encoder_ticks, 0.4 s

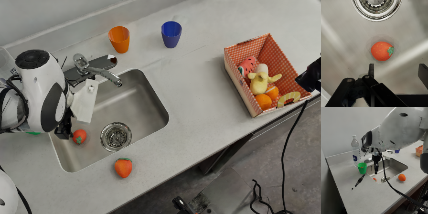R joints 58 68 -66 -105 76 114 -87, 621 29 -3, -1 7 -100, -74 68 5, 70. Camera 197 -2 769, 34 -28 -90, -63 -78 0
2705,2821,1296,858,2907,3348,1060,70

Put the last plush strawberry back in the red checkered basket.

2684,2874,1316,908,2940,3363,1086,70
